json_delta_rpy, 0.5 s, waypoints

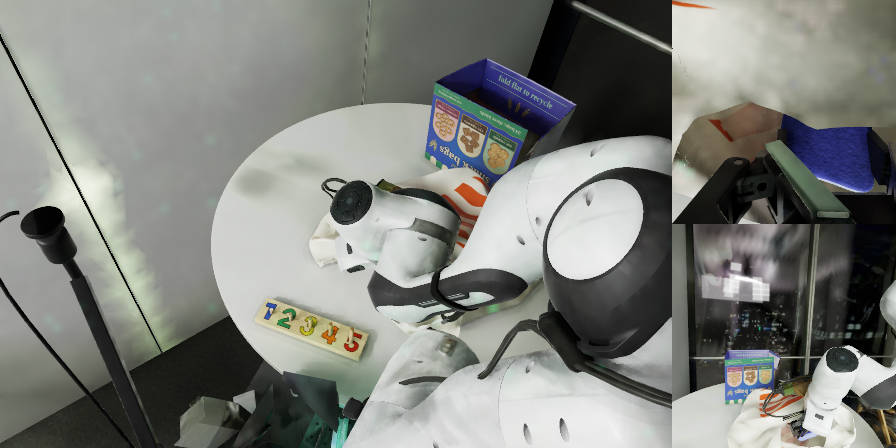R 379 100 59, 42 -26 -87, -26 -95 16, 57. Camera -213 -4 868, 60 28 -75, 44 -90 2

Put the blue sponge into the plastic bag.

{"arm": {"position": {"x": 4.4, "y": -1.4, "z": -9.3}, "rotation": {"roll": -1.2, "pitch": -3.6, "yaw": -1.6}, "grip": 0.22}}
